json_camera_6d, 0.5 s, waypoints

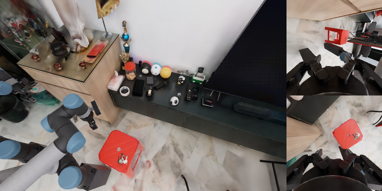R -332 178 817, 1 54 84, 52 72 -47, 85. L -807 44 898, 58 72 38, 68 -17 -72, 85. Camera 1122, 0 -53 -85
{"right": {"position": [-0.332, 0.178, 0.817], "rotation": [0.856, -0.443, 0.268, 0.517, 0.718, -0.466], "gripper": 0.085}, "left": {"position": [-0.807, 0.044, 0.898], "rotation": [0.452, -0.672, 0.587, 0.678, -0.169, -0.715], "gripper": 0.085}}

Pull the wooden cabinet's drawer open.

{"right": {"position": [-0.332, 0.178, 0.817], "rotation": [0.856, -0.443, 0.268, 0.517, 0.718, -0.466], "gripper": 0.085}, "left": {"position": [-0.803, 0.025, 0.917], "rotation": [0.173, -0.573, 0.801, 0.405, -0.700, -0.588], "gripper": 0.085}}
